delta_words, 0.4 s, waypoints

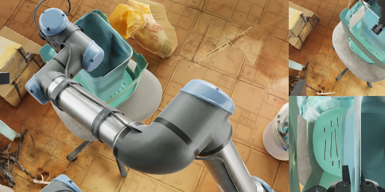R -242 1127 575, 1 99 10, 74 -8 67, 7. L -395 823 384, 2 89 46, 100 1 -6, 88. Camera 2052, 0 93 37, 100 0 0

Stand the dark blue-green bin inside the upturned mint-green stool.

R left 1 down 14 near 3 tipright 1 close 7
